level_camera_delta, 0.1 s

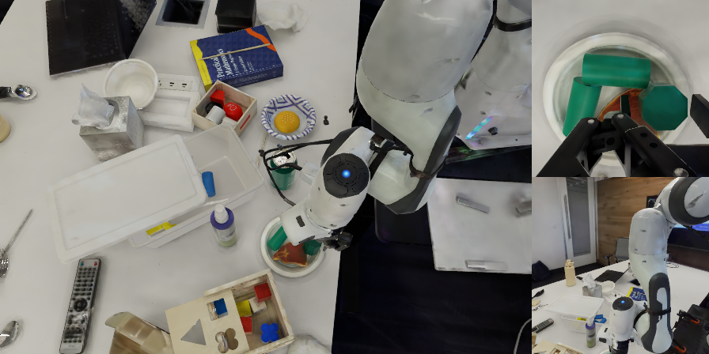R 111 848 264, -3 100 2, 93 4 -37, 59. Camera 894, 0 89 45, 100 0 0

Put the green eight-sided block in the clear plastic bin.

R498504498500500500499
